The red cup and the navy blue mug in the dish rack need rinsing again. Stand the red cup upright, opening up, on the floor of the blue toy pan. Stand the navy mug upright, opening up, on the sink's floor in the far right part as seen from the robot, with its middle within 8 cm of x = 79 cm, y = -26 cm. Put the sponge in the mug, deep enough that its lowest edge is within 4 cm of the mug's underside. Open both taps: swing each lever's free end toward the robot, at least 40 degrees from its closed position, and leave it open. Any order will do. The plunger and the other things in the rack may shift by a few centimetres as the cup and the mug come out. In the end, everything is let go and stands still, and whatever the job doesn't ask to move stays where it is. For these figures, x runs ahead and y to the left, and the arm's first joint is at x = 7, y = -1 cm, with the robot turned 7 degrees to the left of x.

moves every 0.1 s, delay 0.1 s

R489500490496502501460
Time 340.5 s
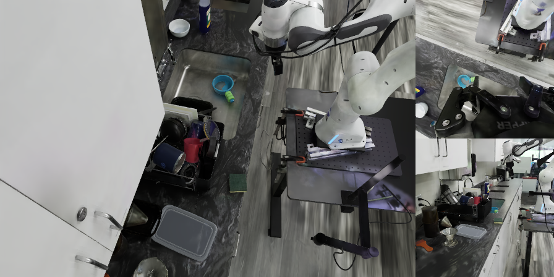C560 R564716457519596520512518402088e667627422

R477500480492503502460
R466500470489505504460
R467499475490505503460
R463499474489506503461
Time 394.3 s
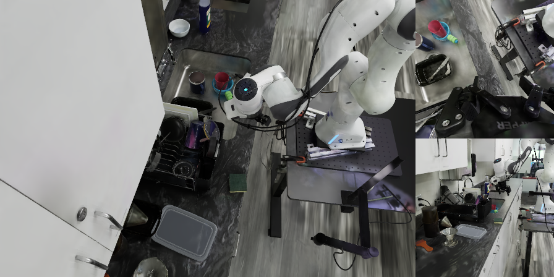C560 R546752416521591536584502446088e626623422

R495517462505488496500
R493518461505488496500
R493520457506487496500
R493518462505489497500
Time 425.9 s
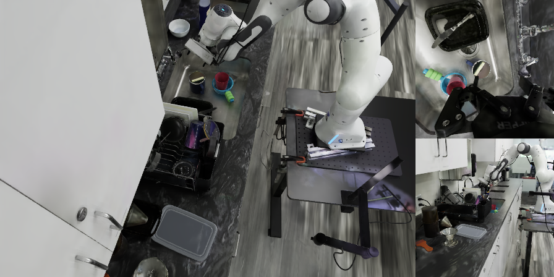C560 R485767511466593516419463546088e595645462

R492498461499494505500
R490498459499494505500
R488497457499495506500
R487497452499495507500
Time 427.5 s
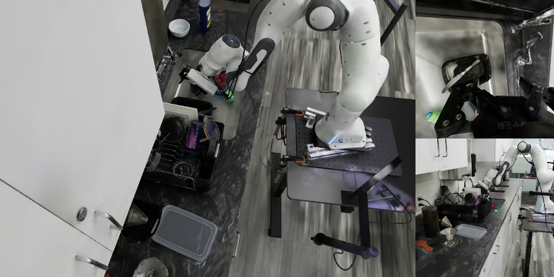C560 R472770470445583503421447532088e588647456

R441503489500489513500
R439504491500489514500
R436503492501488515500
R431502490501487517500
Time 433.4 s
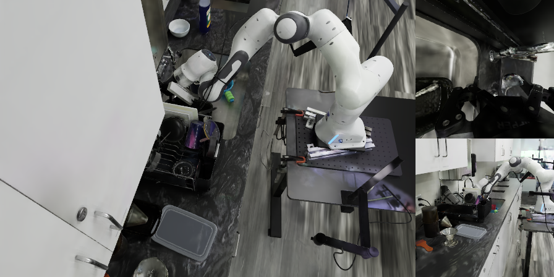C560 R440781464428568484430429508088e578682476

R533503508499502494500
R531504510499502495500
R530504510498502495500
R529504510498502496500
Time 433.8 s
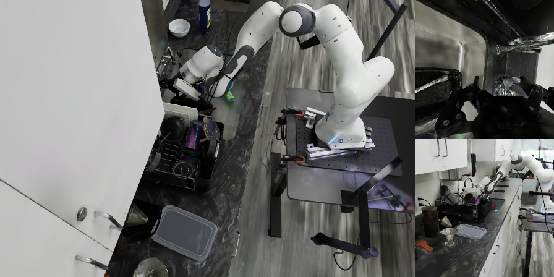C560 R447780470431571485428431509088e582677478

R529504510498501496500
R522490502498500497500
R516476494498499497500
R524464487498502494500
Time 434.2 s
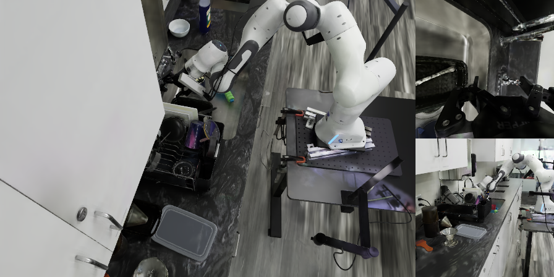C560 R452778474432572486427433510088e587671479

R533454487499506492500
R541455490500511489500
R548459493500514487500
R549466496501514487500
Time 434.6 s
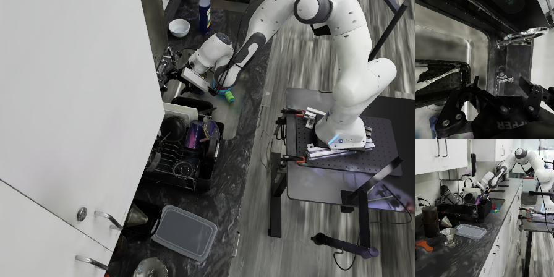C560 R462767472437577491422439516088e592657473

R538475497501512490500
R532480496501510491500
R526484495500509493500
R521486494499509494500
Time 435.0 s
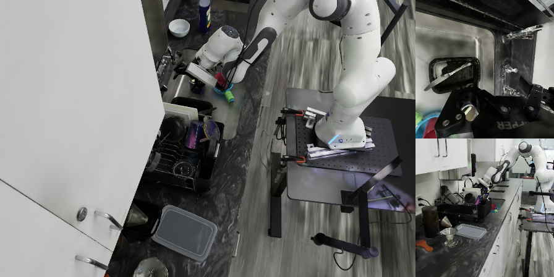C560 R472762472444583498419446522088e597645463

R517487494499508495500
R513488494499506496500
R510489493499505496500
R507490493499504497500
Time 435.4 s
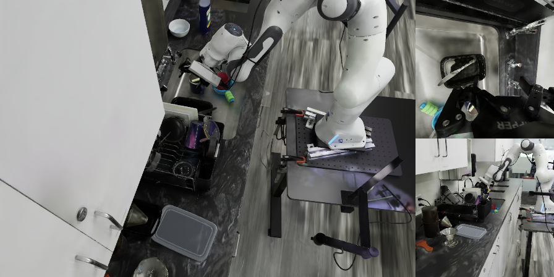C560 R477759473447585501418449526088e599640459

R505491493499504497500
R504491493499504498500
R504491493499504498500
R501493492499503499500
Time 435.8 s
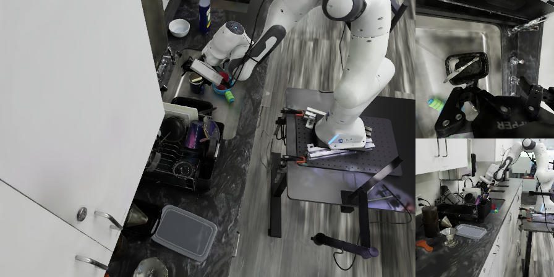C560 R480758473450587503417451529088e601637456

R498494492
R496495492
R494496492
R494497492
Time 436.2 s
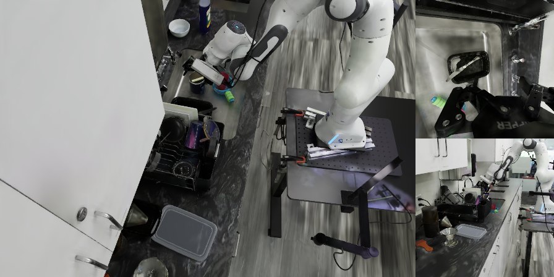C560 R481757473450587503417452529088e602636455

R493497492
R494497493
R495497496
R496498499
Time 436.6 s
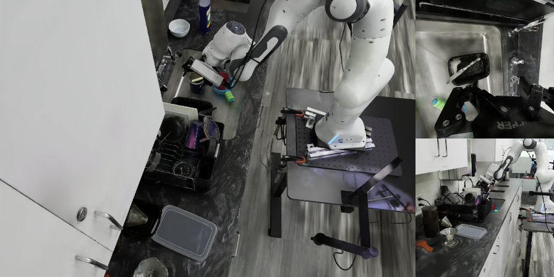C560 R480757470450587503418452530088e602636454

R497499502
R497500502
R497500502
R498501501
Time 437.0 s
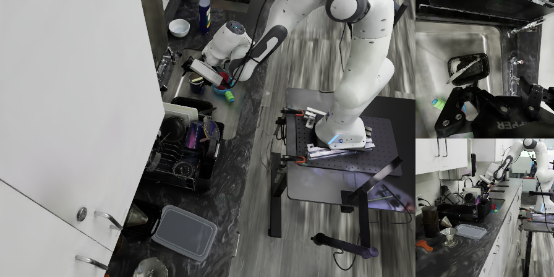C560 R480756471450587503418452531088e602636454

R498501500
R498502499
R499502499
R499502499
R499502500
R499502500
R499502500
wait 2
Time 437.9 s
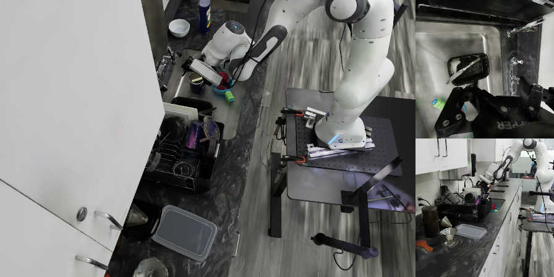C560 R480756471451587503418452531088e602636454

hold
hold
hold
hold
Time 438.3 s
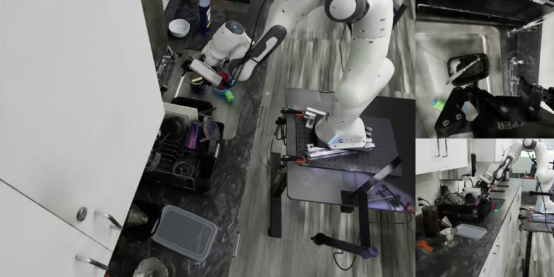C560 R480757471450587503418452531088e601637454

hold
hold
hold
hold
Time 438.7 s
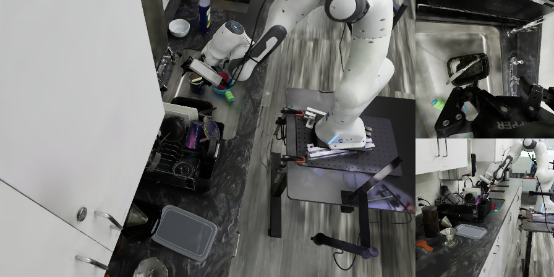C560 R480757471450587503418452531088e601637454

hold
hold
hold
hold
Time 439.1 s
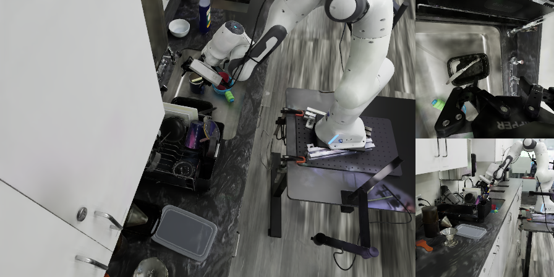C560 R480757471450587503418452531088e601637454

hold
hold
hold
hold
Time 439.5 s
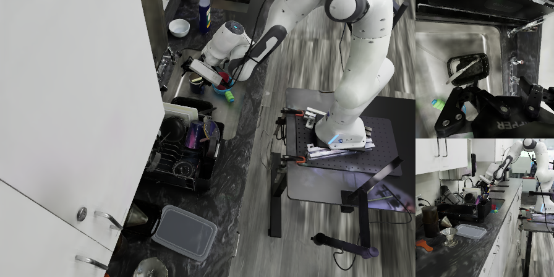C560 R480757471450587503418452531088e601637454

done
